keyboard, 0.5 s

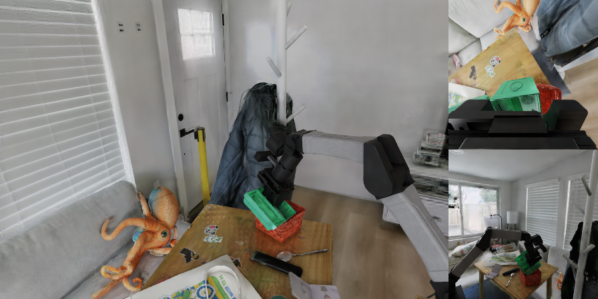R 142 514 772, -43 88 18, 75 25 61, 43. Camera 623, -2 36 93, 100 6 0

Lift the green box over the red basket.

> r1 x23
